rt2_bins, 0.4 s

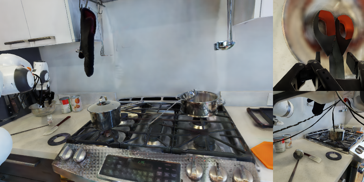R 680 -487 76, 27 -1 -96, 19 -98 6, 51. Camera -593 -25 438, 61 -74 -26, -79 -61 -10

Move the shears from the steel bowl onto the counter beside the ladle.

0 129 127 123 128 128 128 107
